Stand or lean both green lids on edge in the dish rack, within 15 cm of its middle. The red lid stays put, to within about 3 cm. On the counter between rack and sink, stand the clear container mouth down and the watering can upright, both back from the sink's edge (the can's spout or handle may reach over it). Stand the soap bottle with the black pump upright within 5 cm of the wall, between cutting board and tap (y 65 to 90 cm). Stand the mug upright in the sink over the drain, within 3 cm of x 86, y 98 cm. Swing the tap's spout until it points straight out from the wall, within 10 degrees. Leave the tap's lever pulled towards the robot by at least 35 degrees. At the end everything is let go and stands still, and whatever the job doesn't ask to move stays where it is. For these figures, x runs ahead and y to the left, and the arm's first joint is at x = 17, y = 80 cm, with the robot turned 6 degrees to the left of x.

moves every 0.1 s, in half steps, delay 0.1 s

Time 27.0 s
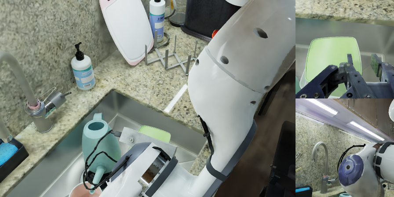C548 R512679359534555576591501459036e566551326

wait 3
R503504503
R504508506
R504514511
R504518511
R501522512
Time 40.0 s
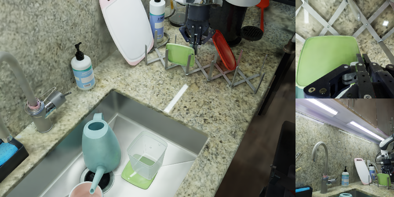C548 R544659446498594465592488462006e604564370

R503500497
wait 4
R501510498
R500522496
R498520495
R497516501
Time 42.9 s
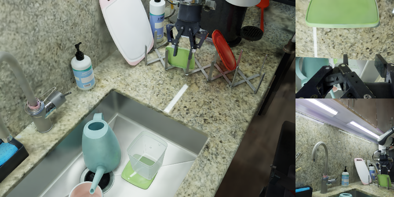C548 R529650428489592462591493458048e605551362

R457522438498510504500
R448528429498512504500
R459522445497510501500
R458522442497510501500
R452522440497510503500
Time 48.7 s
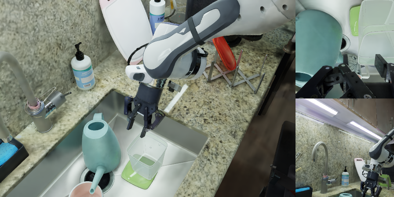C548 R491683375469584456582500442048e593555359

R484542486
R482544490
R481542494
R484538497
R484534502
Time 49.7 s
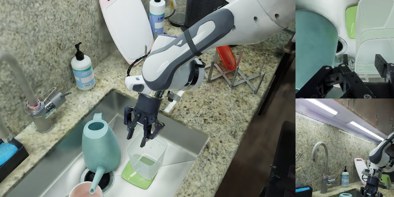C548 R491690370470584454582498443048e591559361

R488520508504502502460
R488518508504502502460
R488518508504502502460
R489516506504502502465
R491512505502500501476
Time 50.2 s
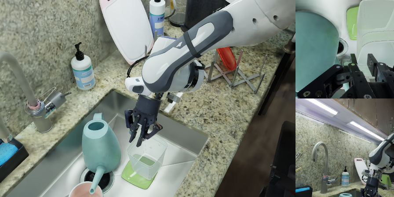C548 R490691371469584455582499442019e591559361

R494506504502500501486
R496502505
R498502504
R501504503
R501504503
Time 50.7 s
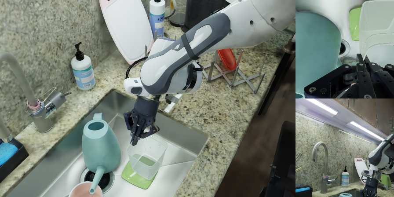C548 R489692371469584456582500442004e590559361

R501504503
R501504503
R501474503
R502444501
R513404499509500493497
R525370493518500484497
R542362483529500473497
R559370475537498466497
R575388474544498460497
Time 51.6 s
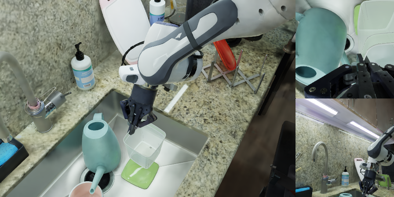C548 R488679374472589464581502442003e590551354

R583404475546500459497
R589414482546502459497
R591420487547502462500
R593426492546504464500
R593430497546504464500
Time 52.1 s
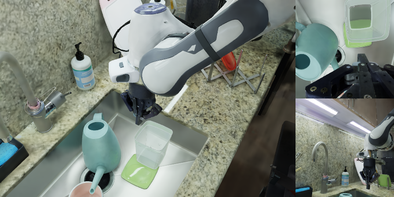C548 R495663372494599492583501444000e590536335

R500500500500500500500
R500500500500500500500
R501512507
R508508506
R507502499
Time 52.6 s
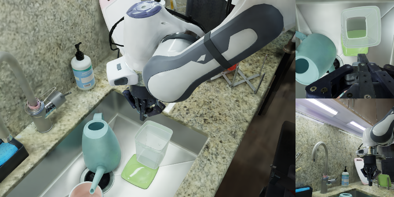C548 R498660373499600501582501443000e591533330

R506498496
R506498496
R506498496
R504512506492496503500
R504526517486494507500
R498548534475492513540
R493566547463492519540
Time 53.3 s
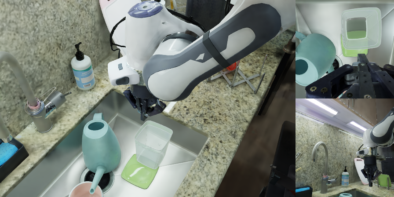C548 R498661374499600498584500445001e590534332

R488554536469494517540
R482556536470494518535
R476552529470494518525
R473546523472494518515
R477532514478496515506
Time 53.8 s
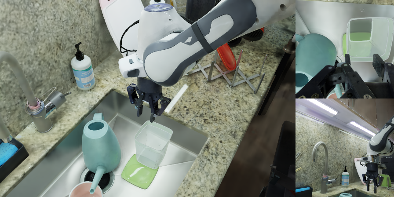C548 R499672383491598482586499450045e590541344

R480526511479496513500
R482520505480498511500
R483516504480498511500
R488514503480498511500
R488510503483498510500
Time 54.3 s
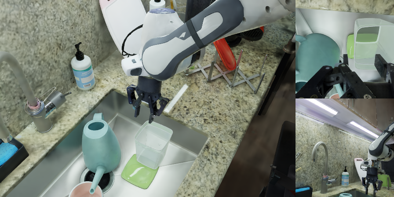C548 R497679386486596474588500452048e589548351

R490510498485498509500
R488508493486498507500
R488508488487500505500
R490506489489500504500
R491500490489500504500
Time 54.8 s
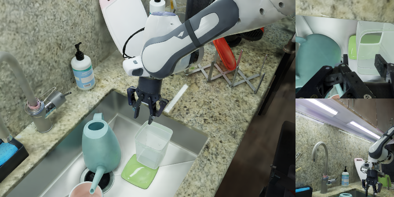C548 R497683388484594470588500453048e589552355

R493496491491500505500
R493492491491500505500
R493490491492500503500
R493490491492500503500
R493490491492500503500
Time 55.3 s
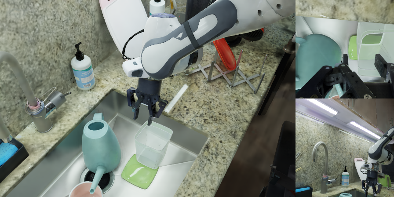C548 R496684387484594469588500453048e589553356

R497492492492500503500
R500494496
hold
hold
hold
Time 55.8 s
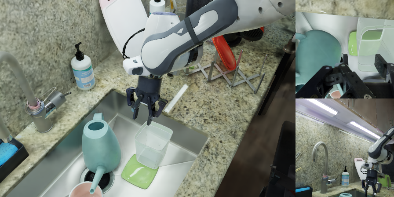C548 R496682387482592466588500453048e590554357

hold
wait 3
R498514495
R497528492
R496540489
R494544489502502501500
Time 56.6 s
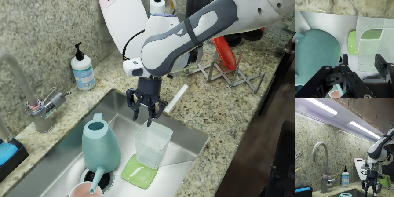C548 R496684385483592465588499453048e590554357

R490540493
R490530498
R492524499506502501500
R493520501506502501500
R496522500506502501500
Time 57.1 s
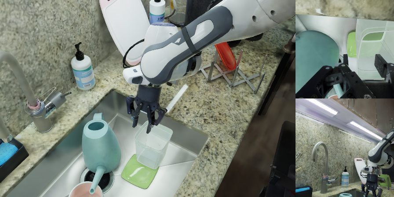C548 R495689383482591464588498452048e588557359

R497520501507502499500
R499522502507502499500
R500522500507500499500
R501518503507500499500
R502514505507500499500
